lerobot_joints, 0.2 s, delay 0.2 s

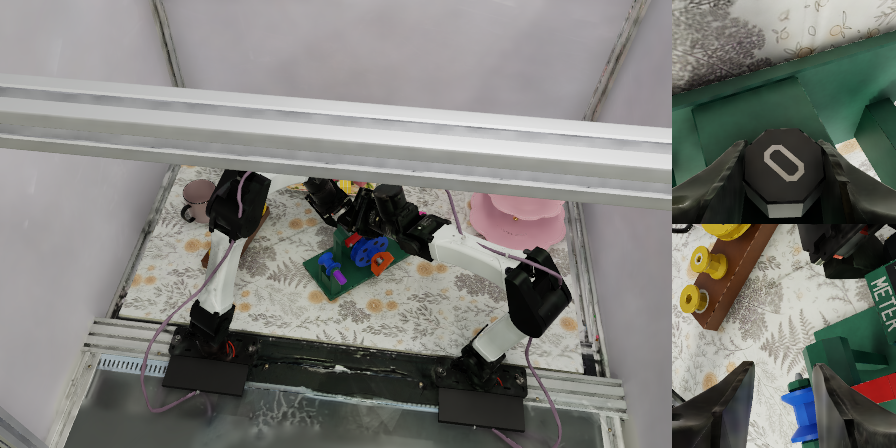R joints 51 76 55 -5 7 43, 251 25 218, 64 63 -44, 34 -75 -57, 31. L joints -26 117 88 -43 15 -70, 362 42 70, 16 -34 -93, 62 -70 37, 34. Camera -585 -59 1262, 62 8 -78, 13 -99 0
{"right_j1.pos": 51.4, "right_j2.pos": 76.2, "right_j3.pos": 54.9, "right_j4.pos": -5.1, "right_j5.pos": 6.6, "right_j6.pos": 43.1, "right_grip.pos": 36, "left_j1.pos": -26.5, "left_j2.pos": 117.5, "left_j3.pos": 88.0, "left_j4.pos": -43.1, "left_j5.pos": 15.2, "left_j6.pos": -69.8, "left_grip.pos": 40}

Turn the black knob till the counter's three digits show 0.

{"right_j1.pos": 51.4, "right_j2.pos": 76.2, "right_j3.pos": 54.9, "right_j4.pos": -5.1, "right_j5.pos": 6.6, "right_j6.pos": 43.1, "right_grip.pos": 38, "left_j1.pos": -23.7, "left_j2.pos": 109.8, "left_j3.pos": 70.5, "left_j4.pos": -17.8, "left_j5.pos": 24.5, "left_j6.pos": -69.6, "left_grip.pos": 27}
